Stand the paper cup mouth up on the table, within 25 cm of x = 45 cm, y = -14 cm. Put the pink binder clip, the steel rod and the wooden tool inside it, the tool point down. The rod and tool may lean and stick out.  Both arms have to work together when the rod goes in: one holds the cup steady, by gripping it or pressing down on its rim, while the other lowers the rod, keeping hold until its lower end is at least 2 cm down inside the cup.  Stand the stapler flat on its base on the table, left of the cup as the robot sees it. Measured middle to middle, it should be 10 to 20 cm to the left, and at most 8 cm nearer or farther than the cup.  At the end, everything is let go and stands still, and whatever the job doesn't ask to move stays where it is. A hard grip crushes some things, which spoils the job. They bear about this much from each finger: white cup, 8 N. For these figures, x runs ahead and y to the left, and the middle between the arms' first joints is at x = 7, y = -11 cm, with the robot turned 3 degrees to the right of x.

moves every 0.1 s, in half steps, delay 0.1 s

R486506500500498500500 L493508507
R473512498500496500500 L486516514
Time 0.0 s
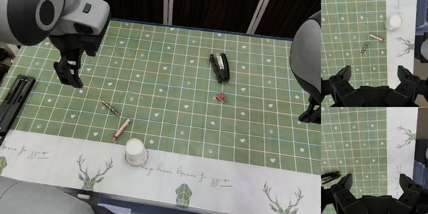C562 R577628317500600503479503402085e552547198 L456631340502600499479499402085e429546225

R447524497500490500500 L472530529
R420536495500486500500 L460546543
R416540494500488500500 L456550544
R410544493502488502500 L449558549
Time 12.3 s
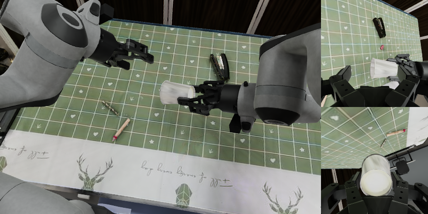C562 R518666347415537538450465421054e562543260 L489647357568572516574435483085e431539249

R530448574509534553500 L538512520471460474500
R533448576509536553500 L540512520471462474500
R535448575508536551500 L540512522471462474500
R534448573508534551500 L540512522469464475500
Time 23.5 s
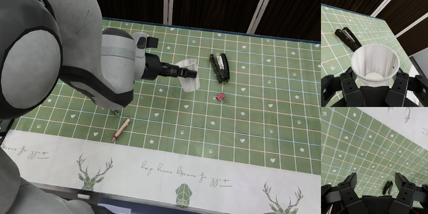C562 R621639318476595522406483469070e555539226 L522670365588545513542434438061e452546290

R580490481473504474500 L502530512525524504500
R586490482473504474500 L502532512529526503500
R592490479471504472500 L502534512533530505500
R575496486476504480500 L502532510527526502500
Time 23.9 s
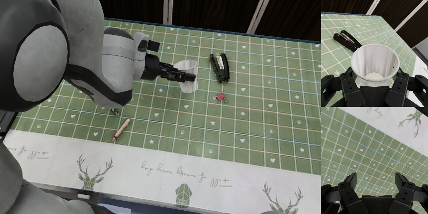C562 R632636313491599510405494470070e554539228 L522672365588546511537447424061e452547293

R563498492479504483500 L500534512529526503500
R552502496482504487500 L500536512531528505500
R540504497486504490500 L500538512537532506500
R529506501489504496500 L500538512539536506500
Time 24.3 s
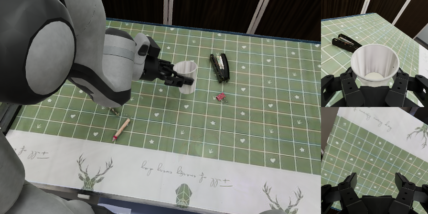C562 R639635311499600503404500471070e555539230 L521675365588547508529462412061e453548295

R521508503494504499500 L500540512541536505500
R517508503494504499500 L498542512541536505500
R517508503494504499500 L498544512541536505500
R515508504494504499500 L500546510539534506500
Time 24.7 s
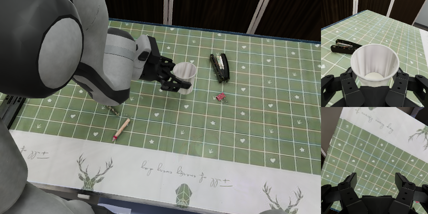C562 R639635311500600502404501471070e556538231 L521678366587549505515484402061e455550297

R513508504 L500556510531530505500
R509506503 L502562510523524502500
R504504501 L502556510514518502500
L502556510506512501500
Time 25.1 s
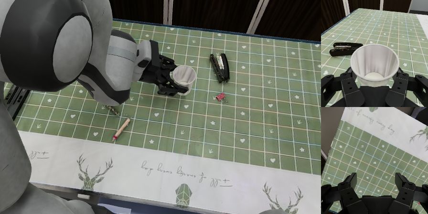C562 R641636312500600500404500472070e558538232 L520683366586550503505499400061e456552301

L504550512502508500500
R497496496 L504546512500506498500
R495496497 L506542511
R495496497 L506536511
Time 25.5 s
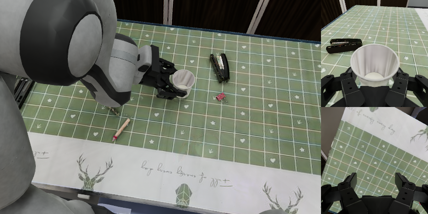C562 R642636312500600500404500473070e558538233 L520688366586551502502500400061e458554304

R495498497 L506534511
R495498497 L506534511
R495498497 L506532513
R495498497 L506530513
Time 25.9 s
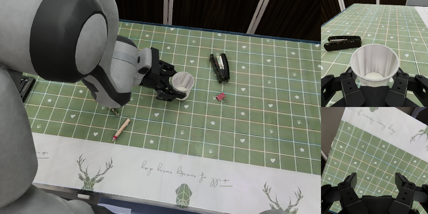C562 R642636312500600500404500473070e558538233 L520690366586551501501500400061e459556306

R495498497 L508528513
R497498496 L508524513
L508522511
L508518511
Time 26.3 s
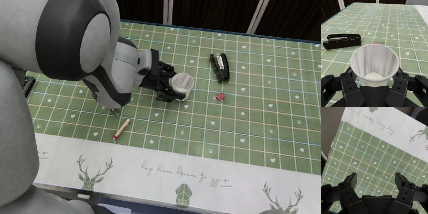C562 R641635312500600500404500473070e558538232 L520692366586551501501500400061e459557307

L508518511
L508516511
L508516511
L508516509
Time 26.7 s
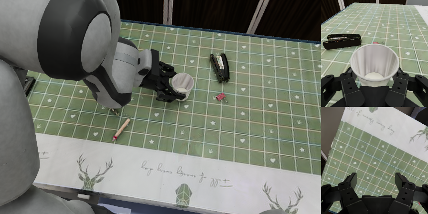C562 R641635312500600500404500473070e558538232 L520692366586551501501500400061e459558308

L505514507
L503510504
hold
hold
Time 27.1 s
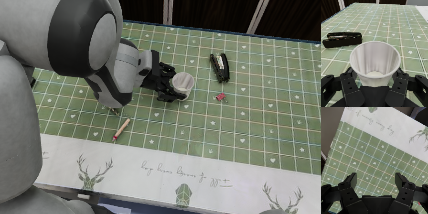C562 R641636312500600500404500473070e558538232 L521695367587550500501499400061e460559310

L502494498
L500492498
L500494498
L498494498
L498494498
L498494498
L500494498
L500494498
L500494498
L499496496
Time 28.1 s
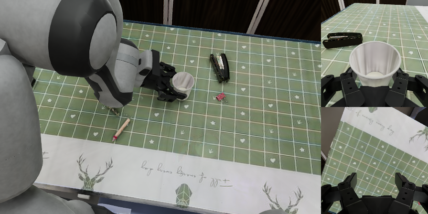C562 R641636312500600500404500473070e558538232 L521694368587550501501500400061e460560310

L497498496
L497500494
L497502494
L497502496
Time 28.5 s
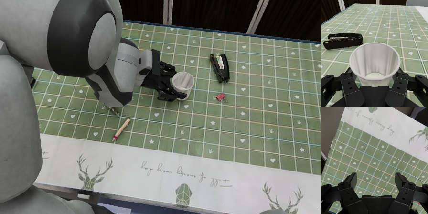C562 R641636311500600500404500473070e558538232 L521694367587550501501500400061e460559310

hold
hold
hold
hold
R487508508504498501460 L500500500500500502524
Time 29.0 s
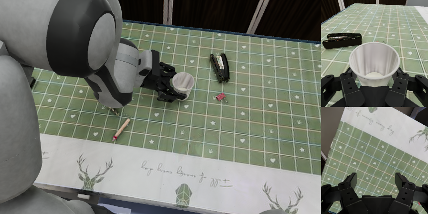C562 R641636311500600500404500473070e558538232 L521694367587550501501500400061e460559310

R476514516507496503460 L500500500500500502524
R452528530511494508464 L500500500500500502520
R430538544516492512474 L500502500500500502511
R421540549518492513484
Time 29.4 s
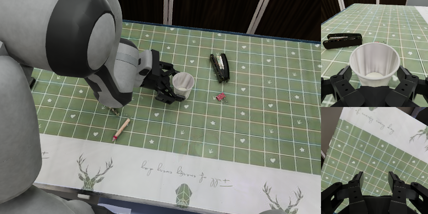C562 R638639313498600502405499470036e558538232 L521694367587550501501500400085e460559309

R415542550518492513494 L494500499
R413542551520492513500 L486496498
R411542553521492515500 L480494499
R432530542516494512500 L480494499
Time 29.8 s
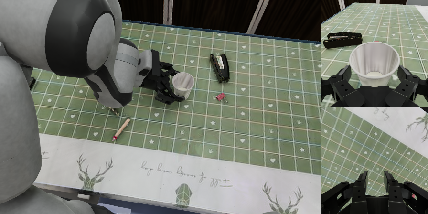C562 R627646320492599510406496465030e557538231 L520694367586550501501500400085e459559309

R430530542516494512500 L464490500
R428532544518494511500 L451486498
R417536552522492513500 L437480498
R434530541516494510500 L449480496
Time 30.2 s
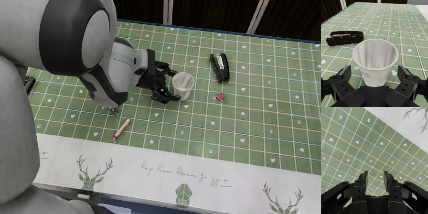C562 R618651325487598517408495461030e557538231 L515693368586551502502500400085e457557308

R432532542516494512500 L448476494
R429534546518494511500 L450474492497504494500
R420540554520494513500 L444474491497504494500
R436534543516494510500 L456478491497504494500
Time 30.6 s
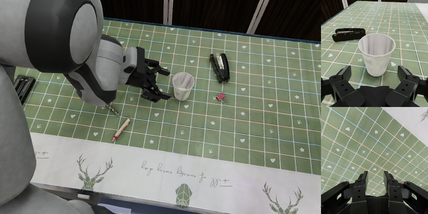C562 R609655329483596524410494457030e558538231 L507691368585552503502501400085e454555307

R434536545514494510500 L464480492497504494500
R431536550516494512500 L474482490497504494500
R422540557518494513500 L478484491497504496500
R437534547514496510500 L485486492497504496500
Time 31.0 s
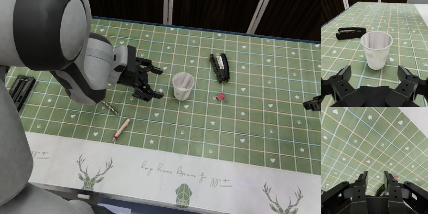C562 R599659334478593531412494454030e559538233 L502689368586552503503501400085e452554306

R435536547514494510500 L489488494497504496500
R431534550516494510500 L493490493497504494500
R420536556518494511500 L495492493497504494500
R437530547513496508500 L497492492497504494500
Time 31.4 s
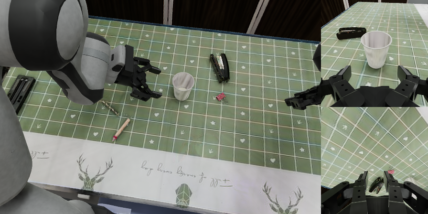C562 R590664340473589537414494450030e561538237 L501688367586551503502501400085e451554306

R433536547513494508500 L495496497
R431538550516494510500 L498498498
R420544558518494511500
R437536549513496508500
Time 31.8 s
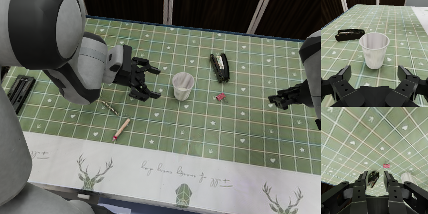C562 R581668344468585543415495447030e562539242 L500688367587550501501500400085e451554306

R438542555513494508500
R437546561515494508500
R428552567520494509500
R443546558513496508500
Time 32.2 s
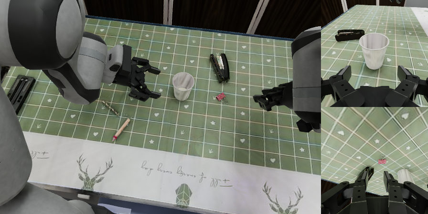C562 R572673348464580548417497444030e563540249 L501687367587549501501500400085e451554306

R444546556511496506500
R448542555511496506500
R448536555513496508500
R450534553511496508500
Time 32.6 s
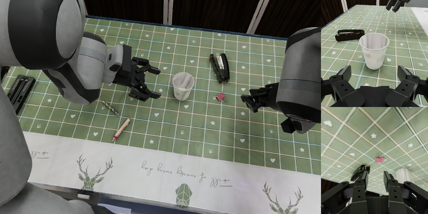C562 R566679351462577551419499442030e563542257 L501687367587549501501500400085e451554306

R453528548511498508500
R457522548510498509500
R459516545510498511500
R460512543510498511500
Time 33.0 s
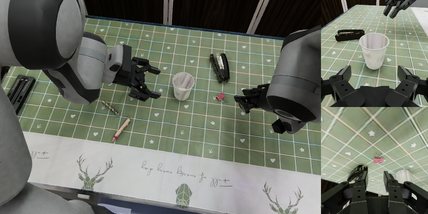C562 R563683354462576553420501441030e564543262 L501687367587549501501500400085e451554306

R462510541510498511500
R462510541510498511500
R462512541510498511500
R464508538508500511500
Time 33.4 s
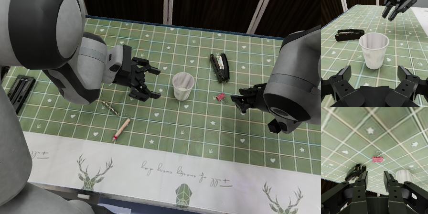C562 R561685355460574554420501440030e564544264 L501688367587550501501500400085e451554306

R469506535508500509500
R471502533506500509500
R473500533506500509500
R475498532506500509500
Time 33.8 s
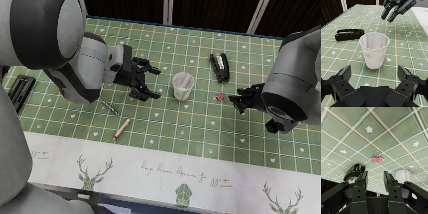C562 R560686355460574554420501439030e564545266 L501688367587550501501500400085e451554306

R475498531506500509500
R478502526505500507500
R487504518
R493504509
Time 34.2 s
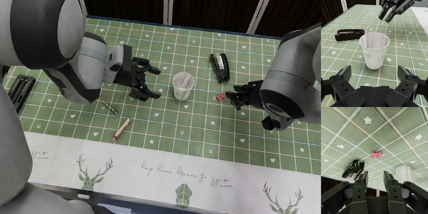C562 R557685359457571556420500439030e564546267 L501688367587550501501500400085e451554306

hold
hold
R504496497
R504496497
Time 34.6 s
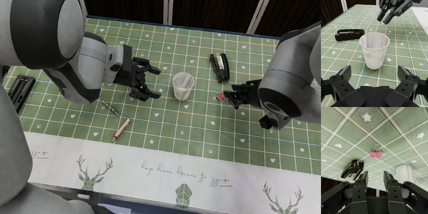C562 R557686360457570556420500439030e564546269 L501688367587550501501500400085e451554306

R504496497
R502496498
R502496498
R502496498
R502496498
R502496498
R502496498
R502496498
R501496496
R501498496
R501498496
R499500496
hold
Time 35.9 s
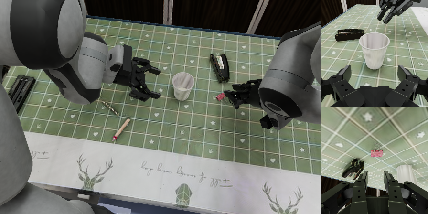C562 R557685360457570557420500440030e564546268 L501688367587550501501500400085e451554306

hold
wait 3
R500510500
R500520500
R498544498500502500500
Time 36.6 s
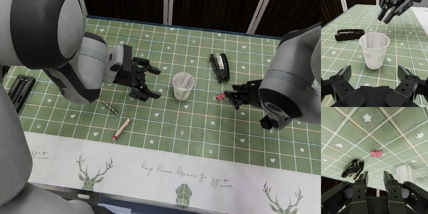C562 R557686359457570557420500440030e564546269 L501688367587550501501500400085e451554306

R498568498
R498584500
R498592502
R502582510
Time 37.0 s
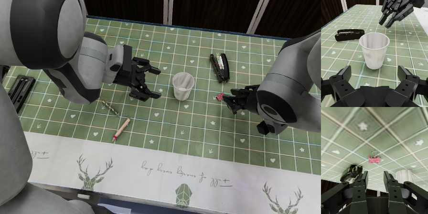C562 R556693357458570558420500440030e565548273 L501688367587550501501500400085e451554306

R505570515
R503552518
R503538518
R503528516
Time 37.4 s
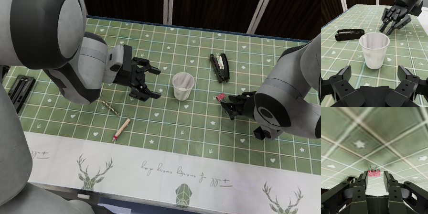C562 R557699357458570557420500440030e566552279 L501688367587550501501500400085e451554306

R502520514
R502518512
R502516512
R500516510498502500470
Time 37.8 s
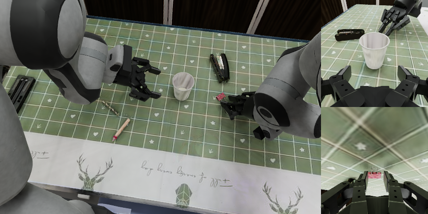C562 R557700358458570557420500440030e566553280 L501688367587550501501500400085e451554306

R500516510498502500470
R499514506498500500474
R499510504498500500484
R500508498498500498489
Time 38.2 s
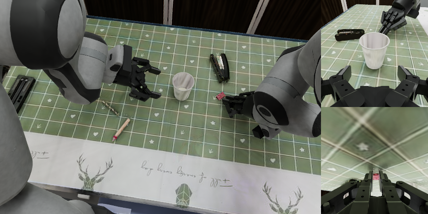C562 R557701360458570558419500441011e567554281 L501688367587550501501500400085e451554306

R499508496498500498489
R499508494498500498489
R499508494
R499508494
R499508494
R499508494
R499496494
R499484494
R497454494497498496490
R495424495495498495490
R487396494492492487490
R479374495489488480490
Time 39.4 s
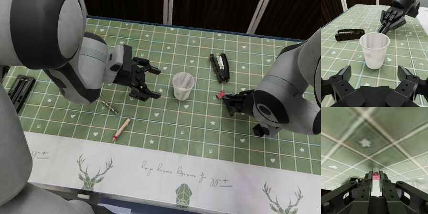C562 R557698361458571556420500440011e565552278 L501688367587550501501500400085e451554306

R466364493483482468490
R460364490480478463490
R458376489479478459490
R469404487487486468490
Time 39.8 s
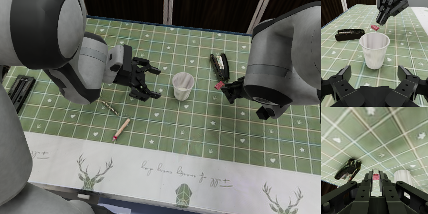C562 R551682363463582544429505430011e561546268 L501688367587550501501500400085e451554306

R477420483487488470490
R491442479490492477490
R486450486488488474490
R486456490492492477490
